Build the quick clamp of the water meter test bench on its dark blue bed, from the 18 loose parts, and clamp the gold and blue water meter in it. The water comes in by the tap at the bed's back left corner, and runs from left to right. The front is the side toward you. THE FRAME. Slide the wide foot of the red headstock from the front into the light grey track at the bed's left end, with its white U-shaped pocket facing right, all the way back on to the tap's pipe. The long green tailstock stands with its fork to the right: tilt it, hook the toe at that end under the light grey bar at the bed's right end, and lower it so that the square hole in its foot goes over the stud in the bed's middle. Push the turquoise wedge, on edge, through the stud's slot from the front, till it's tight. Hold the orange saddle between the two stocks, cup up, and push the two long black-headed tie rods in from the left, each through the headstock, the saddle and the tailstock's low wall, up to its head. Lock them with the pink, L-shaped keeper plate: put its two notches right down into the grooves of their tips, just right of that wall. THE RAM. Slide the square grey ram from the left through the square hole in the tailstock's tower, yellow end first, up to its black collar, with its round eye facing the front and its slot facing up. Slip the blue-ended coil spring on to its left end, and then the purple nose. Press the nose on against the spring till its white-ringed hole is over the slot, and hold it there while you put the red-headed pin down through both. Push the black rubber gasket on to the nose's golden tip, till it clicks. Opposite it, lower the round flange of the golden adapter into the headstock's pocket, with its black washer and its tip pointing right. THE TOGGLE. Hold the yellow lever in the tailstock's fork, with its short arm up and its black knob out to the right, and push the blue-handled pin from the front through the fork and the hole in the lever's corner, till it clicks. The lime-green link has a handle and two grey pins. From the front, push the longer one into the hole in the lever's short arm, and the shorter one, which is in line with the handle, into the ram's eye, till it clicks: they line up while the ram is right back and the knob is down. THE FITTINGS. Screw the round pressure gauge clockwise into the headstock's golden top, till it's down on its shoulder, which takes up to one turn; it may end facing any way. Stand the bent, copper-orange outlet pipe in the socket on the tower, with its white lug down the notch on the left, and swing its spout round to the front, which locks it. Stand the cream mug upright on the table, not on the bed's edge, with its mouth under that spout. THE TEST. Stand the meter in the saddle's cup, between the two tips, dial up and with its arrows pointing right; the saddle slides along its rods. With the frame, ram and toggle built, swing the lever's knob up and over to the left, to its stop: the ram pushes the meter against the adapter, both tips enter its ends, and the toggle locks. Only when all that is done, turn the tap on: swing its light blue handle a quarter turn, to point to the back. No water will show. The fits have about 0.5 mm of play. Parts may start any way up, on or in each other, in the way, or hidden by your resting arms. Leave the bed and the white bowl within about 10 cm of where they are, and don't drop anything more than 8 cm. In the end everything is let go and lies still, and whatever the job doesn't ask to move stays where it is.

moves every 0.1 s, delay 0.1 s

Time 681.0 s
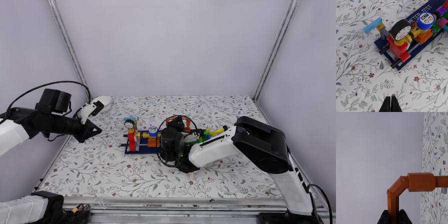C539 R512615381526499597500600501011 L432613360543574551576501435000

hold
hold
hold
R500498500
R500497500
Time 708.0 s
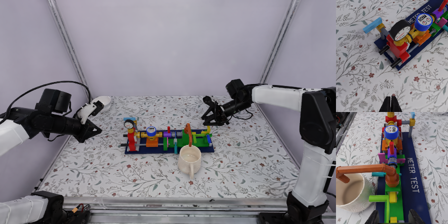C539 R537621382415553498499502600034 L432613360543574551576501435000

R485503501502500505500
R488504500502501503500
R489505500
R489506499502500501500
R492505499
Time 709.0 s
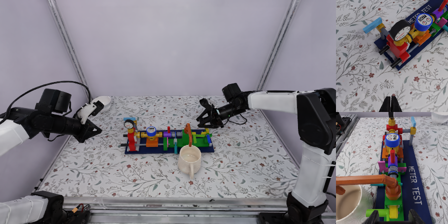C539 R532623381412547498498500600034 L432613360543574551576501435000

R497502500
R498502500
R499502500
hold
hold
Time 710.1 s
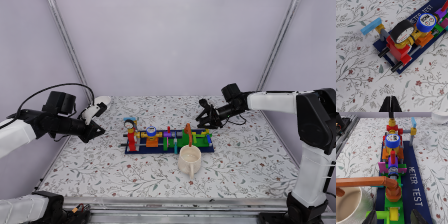C539 R531624381411546498498500600046 L433617363545573551575499434000

R505499504 L500494508504500498500
R507499505 L499497505503500499500
R507498505 L498499503
R512495503 L504505516505502496500
R517491502 L509511527507503492500
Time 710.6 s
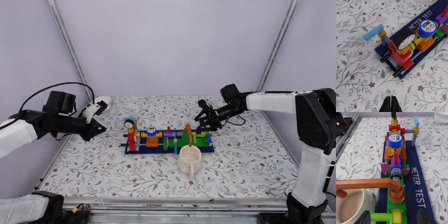C539 R531624380412547496497502600054 L434616366547570554575501434000

R521487501501499501500 L513516536509505490500
R522483502502499501500 L515517541510504490500
R521479502502499502500 L515512544512504491500
R520479502502500502500 L515509545513503491500
R521477500502503501500 L515510545513503492500
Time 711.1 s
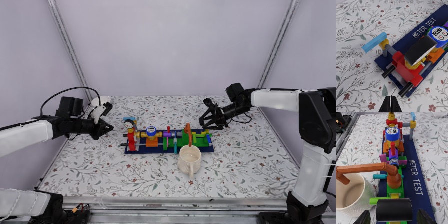C539 R538624381413549497500505600054 L437626378555563555572498431000

R522474499504505500500 L515511544513502492500
R518473498505505500500 L513507535511501493500
R524471490504510498500 L513504530509501494500
R530475483502516495500 L514502527508501494500
R536482476498522492500 L515504522505501496500
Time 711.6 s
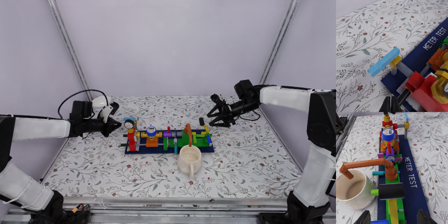C539 R545619380414550503506505600054 L441633391560554559570500429000

R537483478498525491500 L516506518503501497500
R536486481498526490500 L514498513503501497500
R536492482497527490500 L512491510503501497500
R536496482496528489500 L509489508503500498500
R536498481496529489500 L508490506
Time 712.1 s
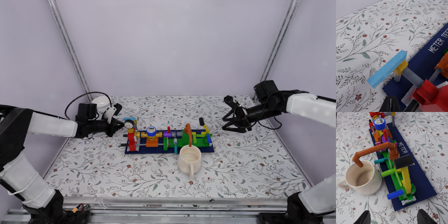C539 R557614370423560522533507594054 L443638395561552560570500429000

R535498481496529489500 L508492505
R533499481495528490500 L507493504
R527501487496522492500 L506494504
R524503489496520493500 L503498502
R521504491497518494500
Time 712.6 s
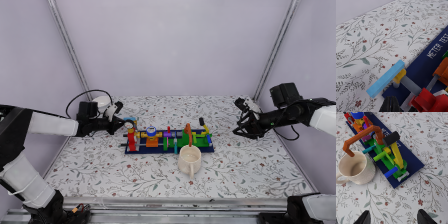C539 R567612362439568540558505582054 L445635396562550561570501428000

R520504490497516494500 L499502501
R517500492499513495500 L498502501
R514499494500511496500 L498501501
R513501495500510496500
R512501494501510496500
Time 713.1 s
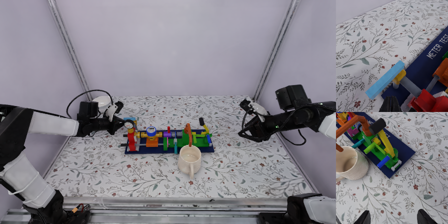C539 R572613359449573546569504572054 L445635396562550561570500428000

R510500494501508497500
R508498494502507497500
R507497495502506498500
R505499497502505498500
R504499498501504499500
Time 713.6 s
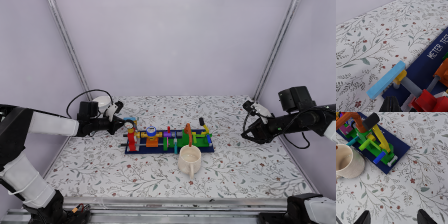C539 R574612357454574549574502567054 L445635396562550561570500429000

R504500499501503499500
R504500500
R503499501
R503499501502502499500
R503499501
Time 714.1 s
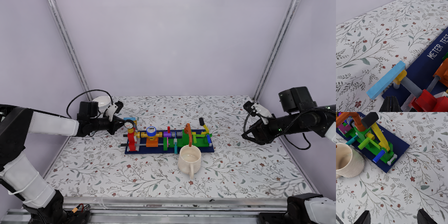C539 R575613357455575549575502566054 L445635396562550561570500429000

R502499501
R501498502
R500498502
R500499502
R499498502
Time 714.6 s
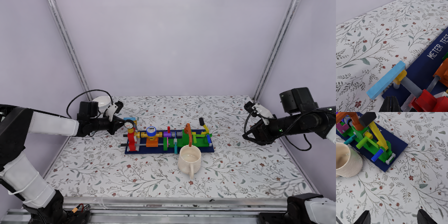C539 R575613356457575550576501565054 L445635396562550561570500429000

R499499502
hold
hold
hold
hold
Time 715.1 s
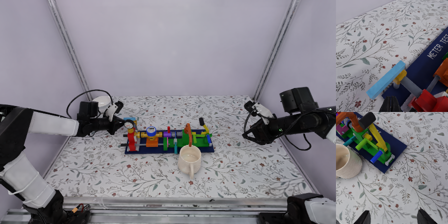C539 R575612357456574551576500565054 L445635396562550561570500429000

hold
L499501501500505500500
L498502503499509500500
L498503508499512500500
L494505511499513500500
L495506511498512500500
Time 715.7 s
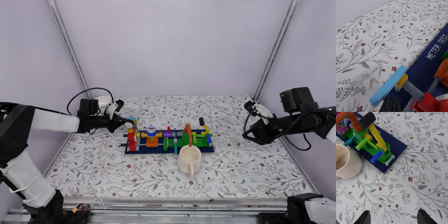C539 R575612357456574551576500565054 L446634399565550557565501424000

L497506510498512500500
L498505510499511500500
L499504510499510500500
L500505510499510500500
L502504511499510499500
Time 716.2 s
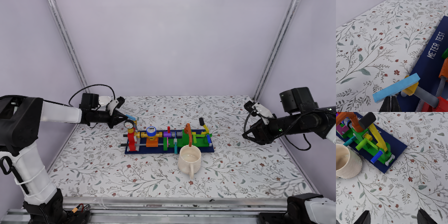C539 R575612357456574551576500565054 L446635404572551548555501417000

L504504510499510499500
L505503509499510499500
L507503506499510499500
L508503505499511499500
L509502504499511498500
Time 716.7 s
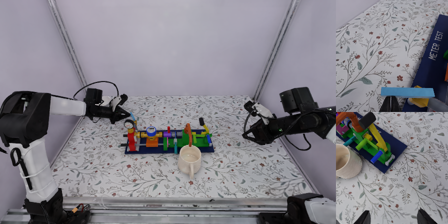C539 R575612357456574551576500565054 L448635410576551541547501412000

L511502504498510498500
L509502500498508498500
L510502498498507498500
L510502497498506498500
L511502498499505497500
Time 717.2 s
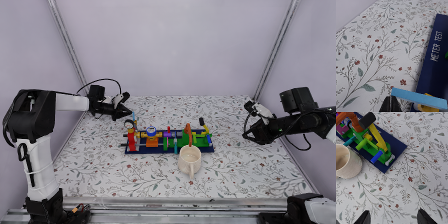C539 R575612357456574551576500565054 L450635414578552536541502409000

L514502496499505497500
L516503494498505497500
L517503493498505497500
L515503494498505497500
L511503494498504497500
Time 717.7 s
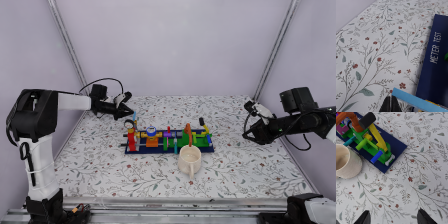C539 R575612357456574551576500565054 L452635414578552535539502408000

L511502494498504497500
L511502494498504497500
L511502494498504497500
L511503494498504497500
L510502494498504497500
L510502494498504497500
L510502494498504497500
L510502494498504497500
L510502494498504497500
L510501494499504497500
L510501493499504497500
L510501493499504497500
L502499493499503499500
L494498494500502500500
L482492490498500501500
L470487487497498501500
L464479479495494502500
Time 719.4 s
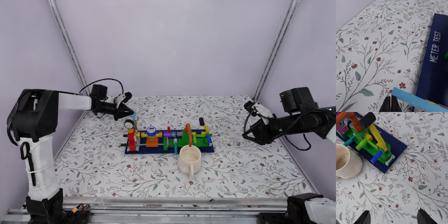C539 R575612357456574551576500565054 L452635414579552533538502407000

L461469475496490503500
L461465467497487506500
L465469462496485507500
L466479459494483509500
L466488457492481510500
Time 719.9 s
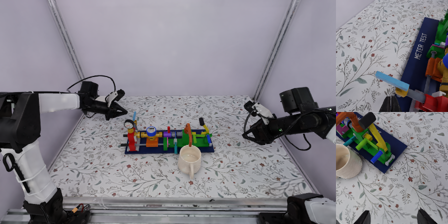C539 R575612357456574551576500565054 L446625402577554534541499409000

L466493457491480511500
L467494457492480511500
L469495456492480511500
L470497455492479511500
L471499454491479511500
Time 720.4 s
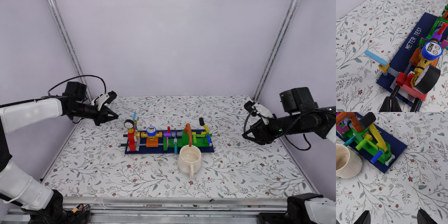C539 R575612357456574551576500565054 L441618386568561542554498416000

L472501454491479511500
L472503458491480511500
L473506464491481511500
L475510474491484509500
L476512478492485509500
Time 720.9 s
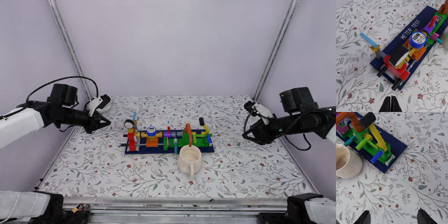C539 R575612357456574551576500565054 L438612370557567547565498424000

L477513481493486508500
L478511481495487508500
L479507484496489507500
L480507488497489507500
L481506488498490506500
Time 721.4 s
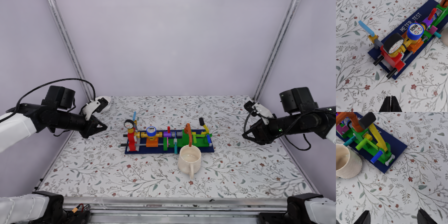C539 R575612357456574551576500565054 L436612364552571547570497428000

L484503486499491506500
L483503489500491506500
L483506493499492505500
L482510498498491505500
L482511500498492505500
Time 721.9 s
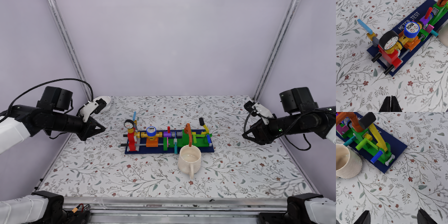C539 R575612357456574551576500565054 L436610360551571548570498429000

L483510500498492505500
L483510500499492505500
L485509500499493505500
L487505501500494504500
L491501502500496502500
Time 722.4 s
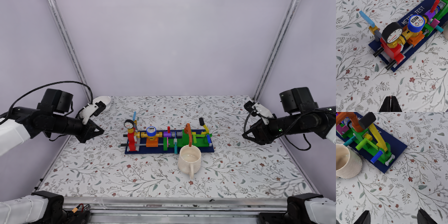C539 R575612357456574551576500565054 L434613359546574549573499432000

L495500502
hold
hold
L502499500
L502499500
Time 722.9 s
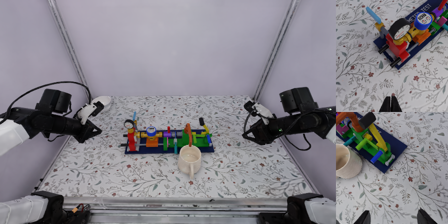C539 R575612357456574551576500565054 L432613360543575550575500434000

L502499500
L502499500
L502499500
L502499500
L502499500
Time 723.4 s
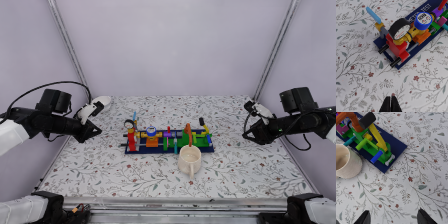C539 R575612357456574551576500565054 L432613360543575550576500434000

L502499500
L502499500
L502499500
L502499500
L502499500
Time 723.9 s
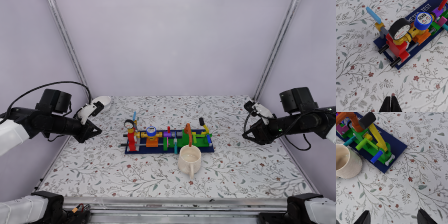C539 R575612357456574551576500565054 L432613360543575550576500434000

done
